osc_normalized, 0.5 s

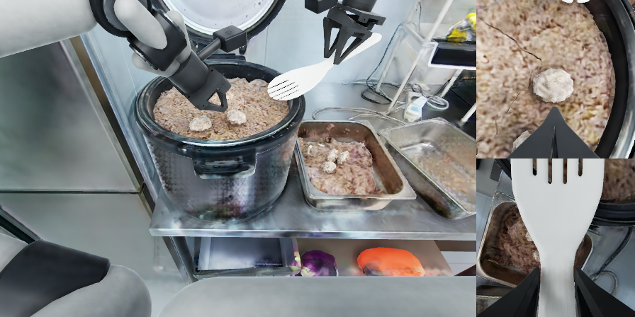R 573 -144 367, -6 20 -98, 93 37 2, 30. L 465 90 310, 33 -47 -82, -82 -57 -1, 0. Base. Camera 65 61 571, 70 0 -71, 0 -100 0

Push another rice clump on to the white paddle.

[0.015, 0.215, 0.001, -0.065, -0.017, 0.113, 0.57, -0.001, 0.000, -0.002, 0.000, 0.000, 0.000, 1.00, 0.000, 0.000, 0.000]
